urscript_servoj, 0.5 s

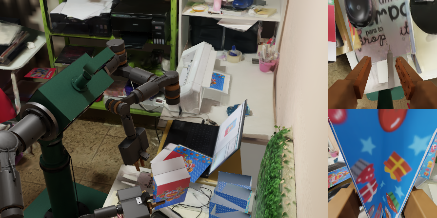R joints 9 47 145 104 -82 -58 -28, 641 -168 140, 73 68 1, 67 -72 -18, 23. L joints -45 108 0 -92 -82 93 -105, 477 -15 111, 22 0 -98, -8 -100 -2, 26. Base. Camera 1088 -1112 1283, -34 74 -58, 91 42 0
servoj([0.1551, 0.8265, 2.5342, 1.8121, -1.4277, -1.0171, -0.4905]) # right
rq_move(174) # right
servoj([-0.7791, 1.8910, -0.0037, -1.5977, -1.4359, 1.6203, -1.8313]) # left
rq_move(162) # left
set_base([0.000, 0.000, 0.0000])

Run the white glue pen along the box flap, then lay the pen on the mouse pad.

rq_move(255) # right
servoj([-0.7596, 1.9154, 0.0369, -1.6261, -1.3965, 1.6123, -1.9210]) # left
rq_move(159) # left
set_base([0.000, 0.000, 0.0004])
